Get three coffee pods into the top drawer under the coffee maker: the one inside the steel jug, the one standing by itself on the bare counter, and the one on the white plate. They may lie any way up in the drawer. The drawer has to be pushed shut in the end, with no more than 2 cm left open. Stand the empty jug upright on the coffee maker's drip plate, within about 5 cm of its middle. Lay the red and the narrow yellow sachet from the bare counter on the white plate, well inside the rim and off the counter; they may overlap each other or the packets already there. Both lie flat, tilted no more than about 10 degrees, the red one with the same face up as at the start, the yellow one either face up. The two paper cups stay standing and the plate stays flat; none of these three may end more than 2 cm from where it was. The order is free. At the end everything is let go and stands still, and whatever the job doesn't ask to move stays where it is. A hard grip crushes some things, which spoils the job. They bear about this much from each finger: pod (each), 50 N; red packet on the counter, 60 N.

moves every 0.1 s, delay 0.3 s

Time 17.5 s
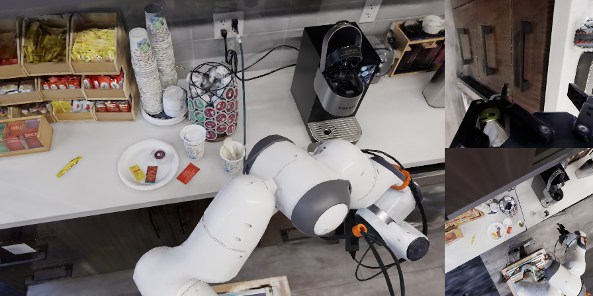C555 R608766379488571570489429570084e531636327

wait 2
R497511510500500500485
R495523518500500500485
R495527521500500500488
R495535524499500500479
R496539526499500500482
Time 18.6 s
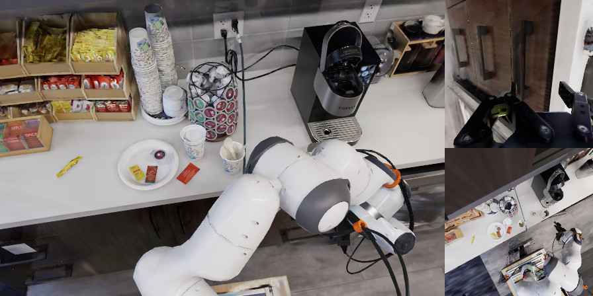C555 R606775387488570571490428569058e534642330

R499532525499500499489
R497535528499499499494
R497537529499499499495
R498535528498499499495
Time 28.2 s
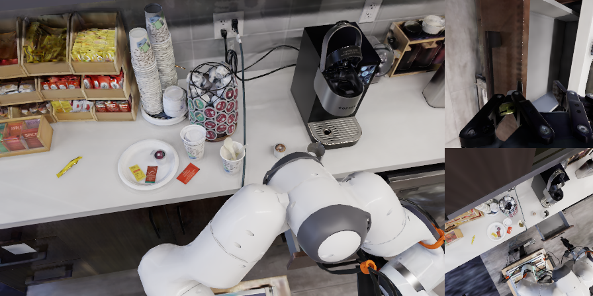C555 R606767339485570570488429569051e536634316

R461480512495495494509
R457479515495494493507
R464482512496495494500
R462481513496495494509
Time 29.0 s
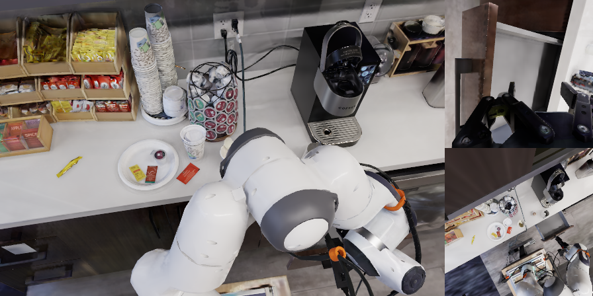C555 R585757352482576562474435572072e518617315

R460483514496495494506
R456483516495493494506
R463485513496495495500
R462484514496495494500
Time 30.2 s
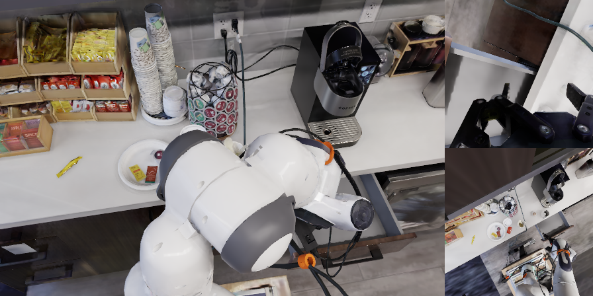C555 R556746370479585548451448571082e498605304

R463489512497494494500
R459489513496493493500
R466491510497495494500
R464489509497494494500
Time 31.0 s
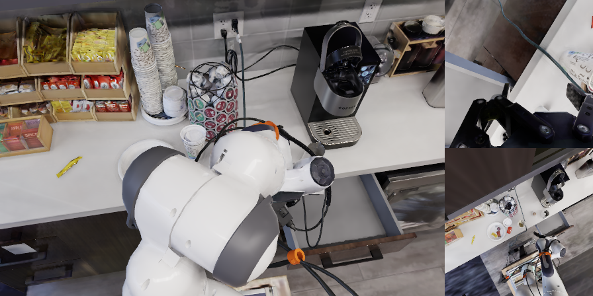C555 R535740381479591537437459566082e490602297

R463489506498494494500
R458489508497493493500
R466492506498494494500
R464493507498494494500
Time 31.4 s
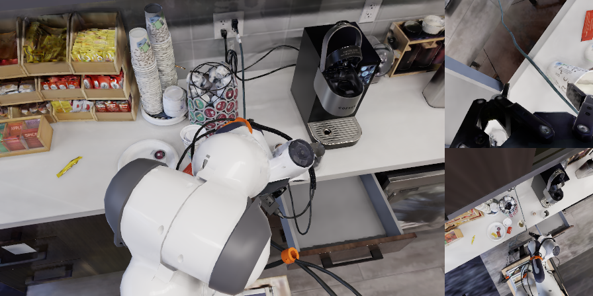C555 R525737386480593531431464563082e487601293

R463495508498493494500
R459496510497492494500
R466497508498494495500
R466498510498494495500
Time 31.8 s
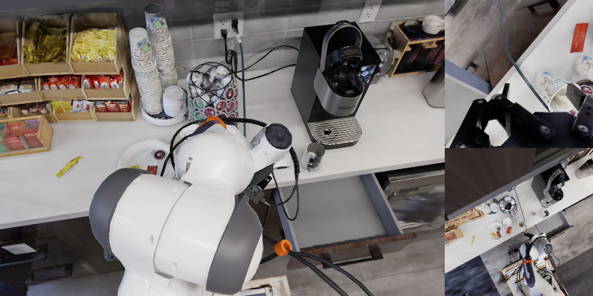C555 R514734390482595526425470559082e484601291

R465499513498493495500
R461499517498492495500
R467500515498494496500
R466503516497493496500
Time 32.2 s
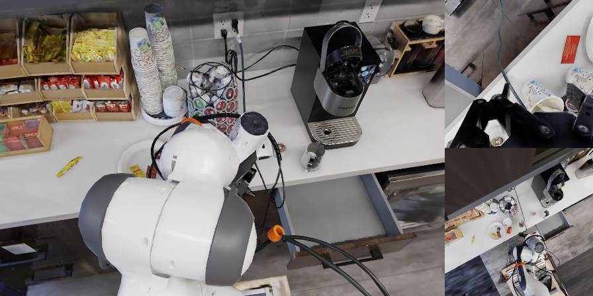C555 R503734393485597521420476554082e481601292

R465505518496493496500
R460507520495492496500
R466507517495493498500
R464508517495493498500
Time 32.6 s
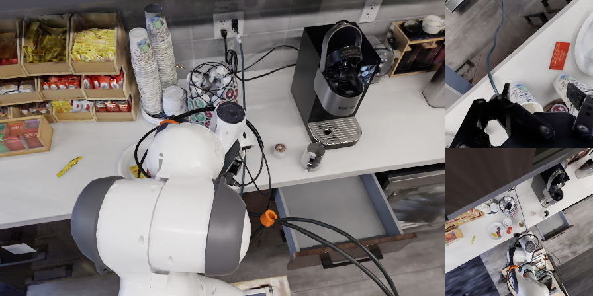C555 R492732397488598518415481549082e479601293

R463509518495492497500
R459509520494491497500
R465508517495493498500
R464509518494493498500
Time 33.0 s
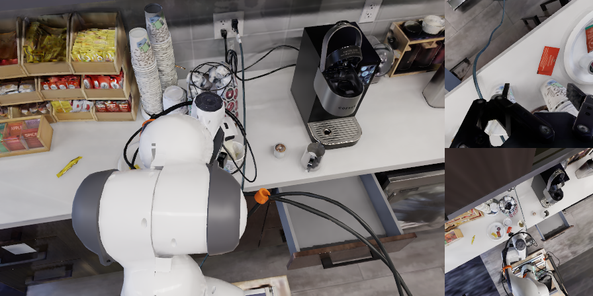C555 R482733402491599514411486543082e479602298

R463510519494492497500
R458511521493491496500
R464510517494493498500
R462511518495494498500
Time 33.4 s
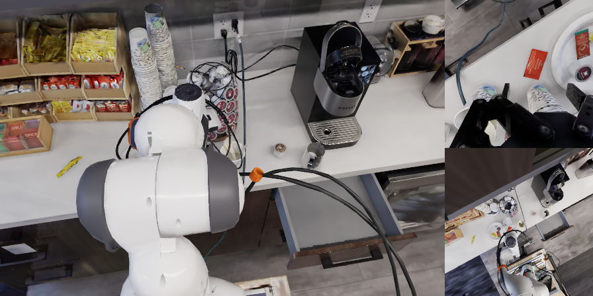C555 R472734407494599509407491537082e478603304

R462512519495494498500
R458513521495493498500
R464511517495494499500
R462513518496496499500
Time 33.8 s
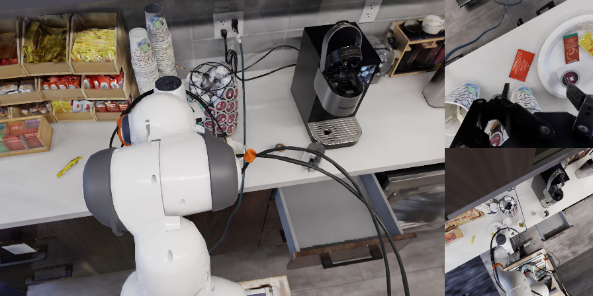C555 R461736412497600505405496531082e477605312

R463514518496497499500
R462514518497497499500
R464514516497498500500
R469515514497498500500
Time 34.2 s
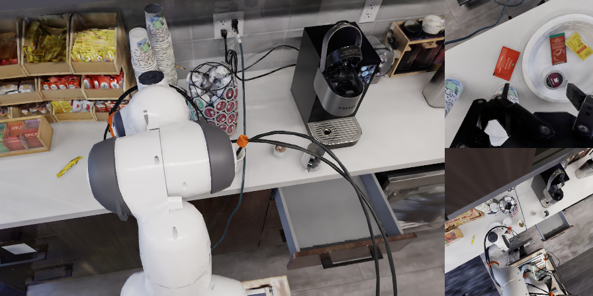C555 R451738417499600503403499526082e476608319

R475515511
R479514509
R483512507
R485510505
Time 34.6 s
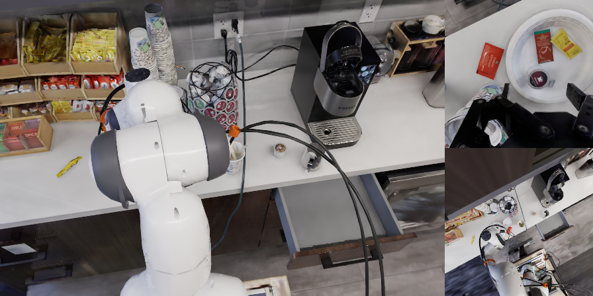C555 R442741422500600502403499525082e474612326

R487509504
R487508503
R487508502
R488508502
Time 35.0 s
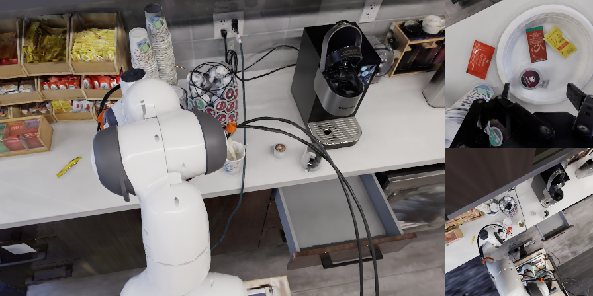C555 R438744424500600501403499525082e473614330

R490507501
R493506500
R495504499
R496503499
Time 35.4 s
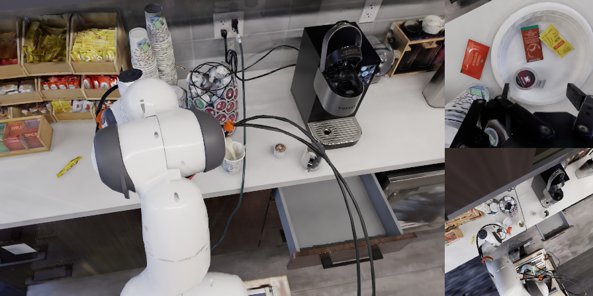C555 R436745425500600501403499525082e473616332

R496503498
R496503499
R497502499
hold
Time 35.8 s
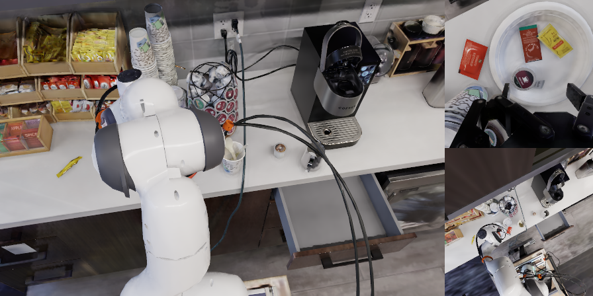C555 R435746425500600501403499524082e473616333

hold
hold
hold
hold
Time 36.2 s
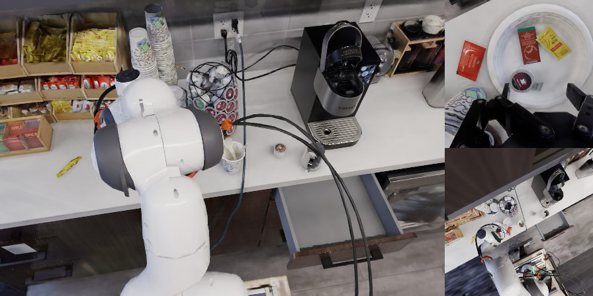C555 R434747425500600500403500524082e472617333

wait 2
R510506501
R521513502
R521523502
R517531502
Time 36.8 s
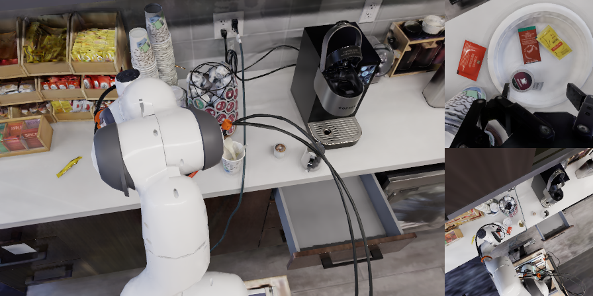C555 R434747425500600500403500524082e472617334

R509536502
R503537502502499502500
R500536502503499502500
R499534503503499502500
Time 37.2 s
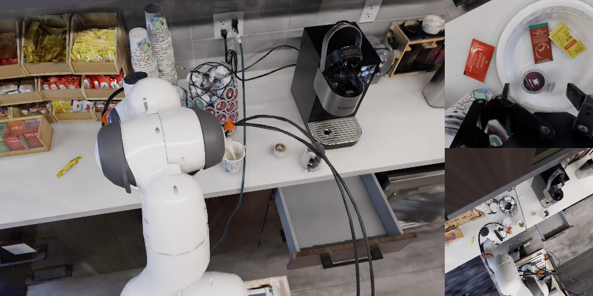C555 R440752425501600498403502525082e473619336

R498524503503499501500
R498514503503499501500
R497506504503499501460
R497501505503500501460
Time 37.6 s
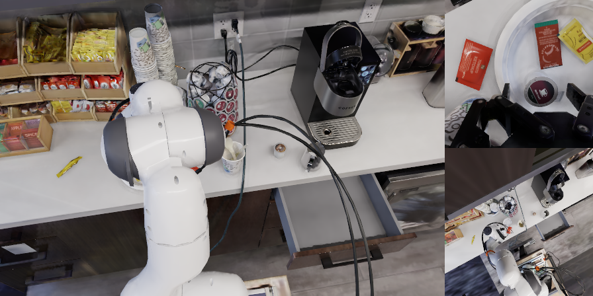C555 R441762425501600497403501524082e473623341

R498500506503500501460
R498500505503500501460
R499500504503500501460
R499501502502500501460
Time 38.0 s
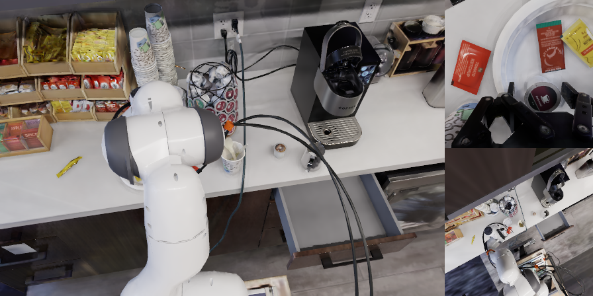C555 R440764425501600497403501524064e472624342

R500502499501500500460
R500502498500500500460
R501501497500500500460
R501501497
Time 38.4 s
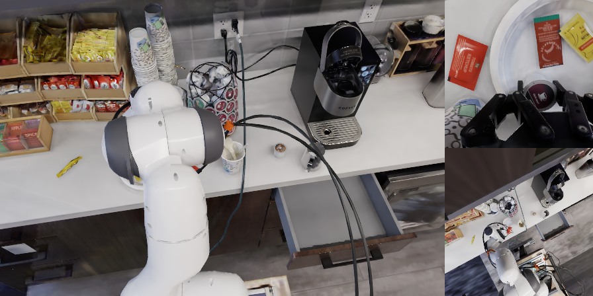C555 R440764427500600500403500523045e472624342

R501501497
R501501497
R501501497
R501490497
R501479497
R501468497
R500457497
R500461496
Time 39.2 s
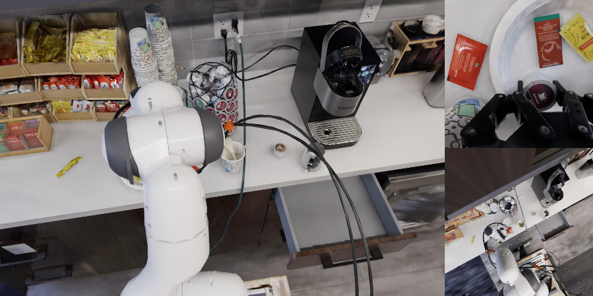C555 R440764427500600500403500523045e472624342

R500469493
R499479492497501501490
R499487491497501501490
R498489492496500501490
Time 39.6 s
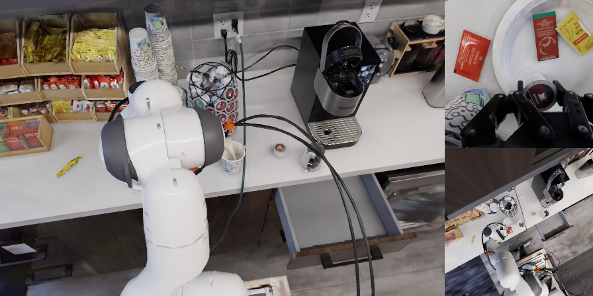C555 R440757428500600502403500523045e473621339

R498489493497500501490
R498489496
R499491498
R500494499
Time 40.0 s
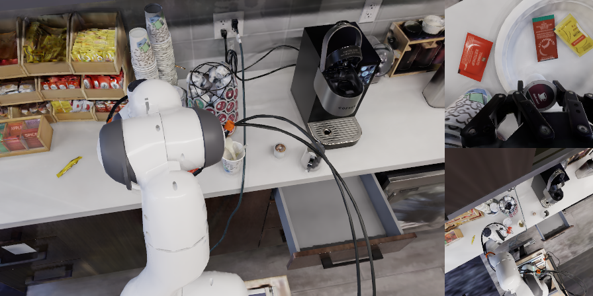C555 R440756427501600501403500524045e473620337

hold
R501502500
R501503500
R500503500
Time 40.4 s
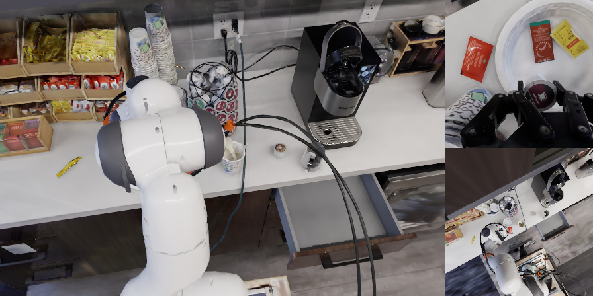C555 R440753426500600500403500524045e473618336

R499502501
R499502502
R499502502
R499502502
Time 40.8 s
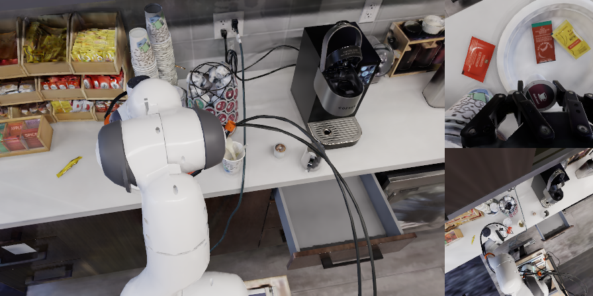C555 R440753425500600500403500524045e473618335

R499502502
R499502502
R506486496
R513471490
R524466481
R533464472
R539467464
R532475467
R534481466
R535486467
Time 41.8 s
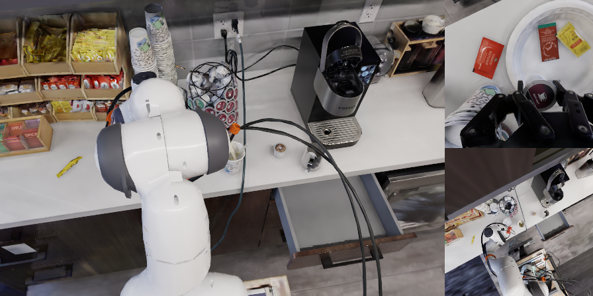C555 R446746423499600500403499524045e475614330

R540488466
R535490472
R537491474
R538493475
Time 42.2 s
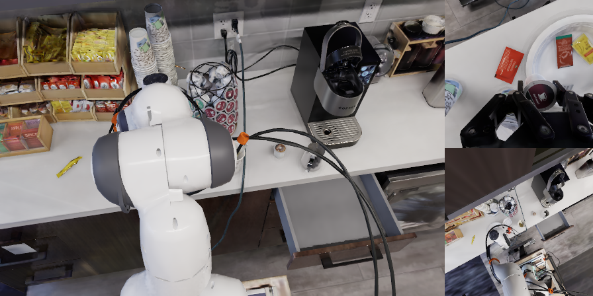C555 R455742415499600499403499524045e477609321

R542494474
R535495479
R537496480
R537496480
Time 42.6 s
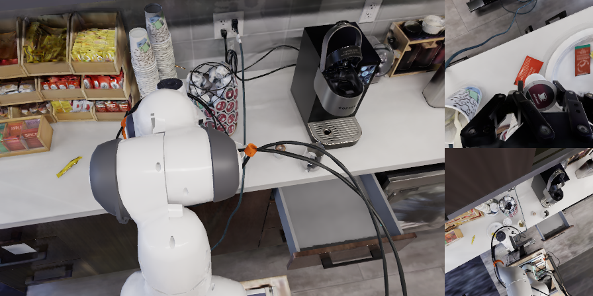C555 R466742408500600498403500524045e478606315

R541497478
R535497482
R536498482
R537498482
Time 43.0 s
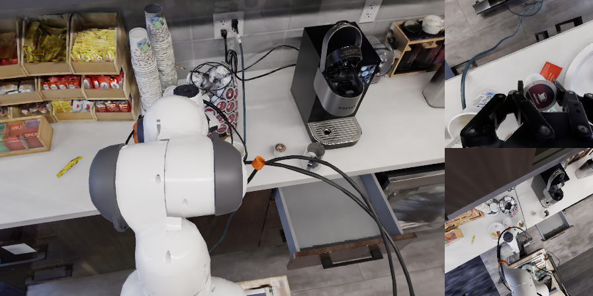C555 R477742402500600497403500524045e480605310

R541500480
R535499484
R536499484
R537500484
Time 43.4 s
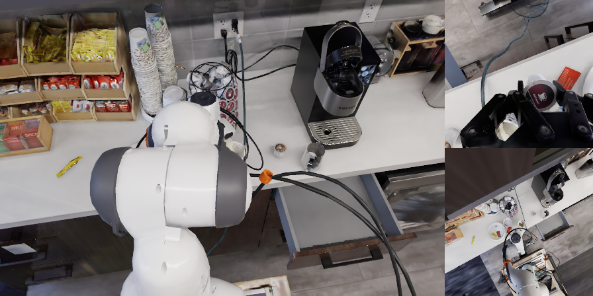C555 R488743396499600497403500524045e481604307

R541501482
R534500485
R536501485
R537502485
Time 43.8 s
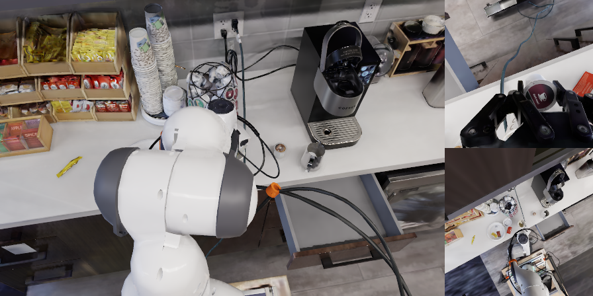C555 R499745391499600497403500524045e483603305

R541503483
R534502486
R536504486
R537506486
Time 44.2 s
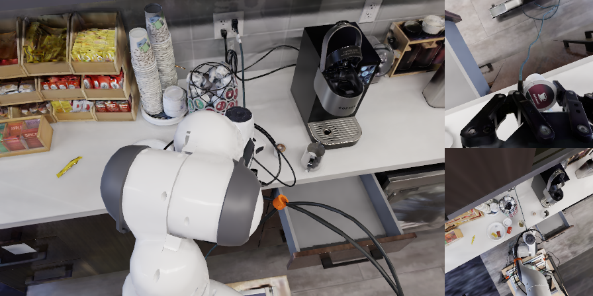C555 R510747386499600498403500524045e485603304

R541508485
R535508489
R537512490
R539515492
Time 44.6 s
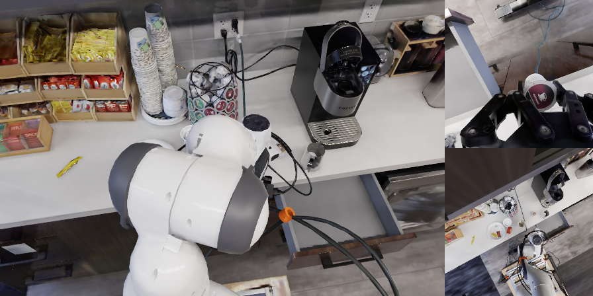C555 R520748381499600498403500524045e487603304

R543519492
R538516495
R540518497
R543519500
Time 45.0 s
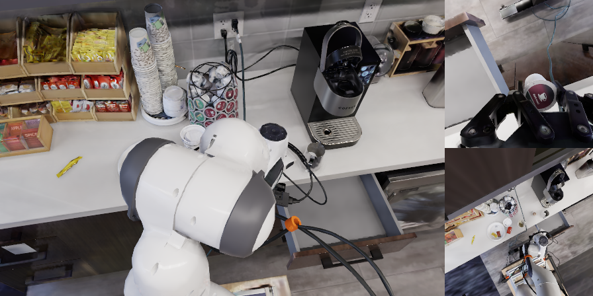C555 R531751376499600499403499524045e490604305

R548522500
R542520502
R544522502
R545523502
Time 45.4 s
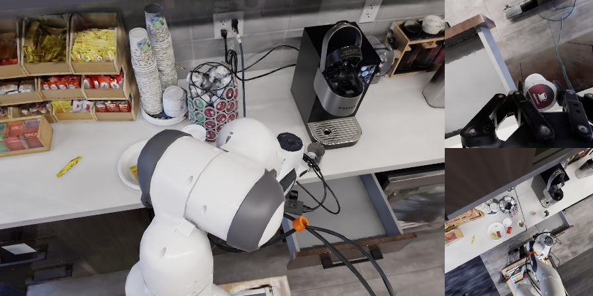C555 R540755372498600499403499524045e494606309

R549524502
R543521502
R545522502
R546524502
